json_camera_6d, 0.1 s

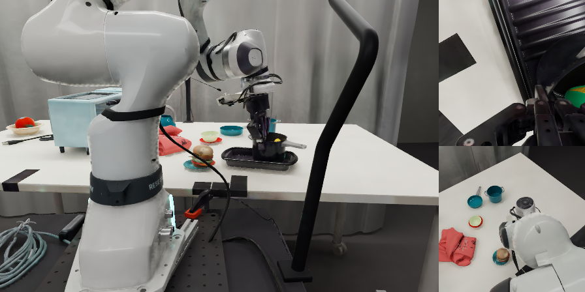R 136 -2 938, 14 96 23, 54 -27 79, 5. Camera 338, 0 -96 -28
{"arm": {"position": [0.136, -0.002, 0.938], "rotation": [-0.828, -0.013, 0.560, 0.541, -0.275, 0.795], "gripper": 0.005}}

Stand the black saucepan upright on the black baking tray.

{"arm": {"position": [0.137, -0.001, 0.938], "rotation": [-0.830, -0.014, 0.558, 0.540, -0.275, 0.795], "gripper": 0.000}}
